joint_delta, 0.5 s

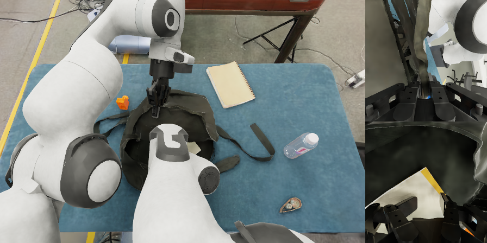R joints 68 27 -27 -134 138 166 44, 428 37 27, 39 36 -85, -11 93 34, 40. L joints -3 55 -27 -50 9 51 41, 518 69 235, -77 15 -62, -55 33 77, 8. Camera 216 -19 861, 39 1 -92, 1 -100 -1

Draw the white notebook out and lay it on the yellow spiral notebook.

R511452489439513490473500 L500500500500500500500492
